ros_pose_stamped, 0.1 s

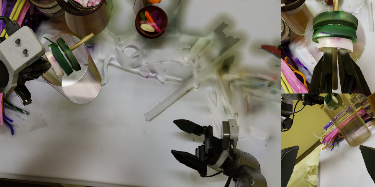R 196 -79 114, 35 90 26, 76 -11 -64, 81. L 318 180 224, 35 -50 -79, -80 -60 3, 7. Camera 166 15 864, 16 -2 -99, 2 -100 2
right_pose: {position: {x: 0.1958, y: -0.0785, z: 0.1140}, orientation: {x: -0.591, y: -0.142, z: -0.453, w: 0.652}}
right_gripper: {position: 0.0813}
left_pose: {position: {x: 0.3180, y: 0.1796, z: 0.2243}, orientation: {x: 0.850, y: -0.419, z: 0.281, w: 0.154}}
left_gripper: {position: 0.0069}

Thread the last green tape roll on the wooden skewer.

right_pose: {position: {x: 0.1959, y: -0.0787, z: 0.1140}, orientation: {x: -0.591, y: -0.142, z: -0.453, w: 0.652}}
right_gripper: {position: 0.0818}
left_pose: {position: {x: 0.3177, y: 0.1786, z: 0.2140}, orientation: {x: 0.849, y: -0.423, z: 0.278, w: 0.150}}
left_gripper: {position: 0.0000}
